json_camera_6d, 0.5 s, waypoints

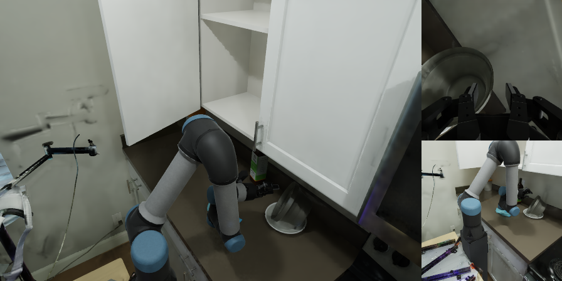R 272 217 1186, 91 1 41, 35 -54 -76, 40. Camera 1054, 0 -85 -53
{"arm": {"position": [0.272, 0.217, 1.186], "rotation": [-0.218, -0.839, 0.498, 0.352, -0.544, -0.762], "gripper": 0.040}}

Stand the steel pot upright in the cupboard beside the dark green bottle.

{"arm": {"position": [0.300, 0.232, 1.191], "rotation": [-0.249, -0.825, 0.507, 0.328, -0.565, -0.757], "gripper": 0.040}}
